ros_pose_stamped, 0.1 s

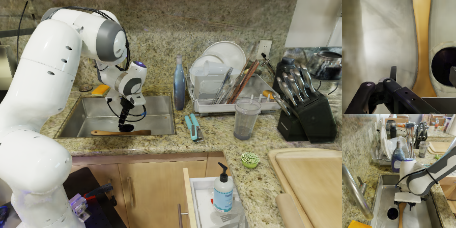R 432 435 -66, -27 21 -94, 66 75 -2, 77. Camera 36 -480 612, 52 66 -54, 78 -62 0
pose: {position: {x: 0.4324, y: 0.4349, z: -0.0664}, orientation: {x: -0.350, y: -0.920, z: -0.053, w: 0.167}}
gripper: {position: 0.0770}

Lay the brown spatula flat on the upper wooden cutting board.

pose: {position: {x: 0.4333, y: 0.4539, z: -0.1295}, orientation: {x: -0.332, y: -0.927, z: -0.057, w: 0.165}}
gripper: {position: 0.0764}
